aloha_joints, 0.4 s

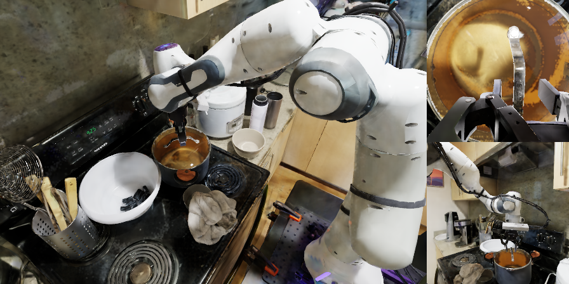R joints 5 19 -12 -108 5 123 -58, 606 -56 179, -3 -2 -100, -73 68 1, 43. Camera 158 415 806, 38 -59 -71, -84 -55 0
[0.092, 0.334, -0.201, -1.891, 0.091, 2.147, -1.008, 0.55]

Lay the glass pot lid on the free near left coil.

[0.079, 0.348, -0.194, -1.896, 0.116, 2.191, -1.041, 0.01]
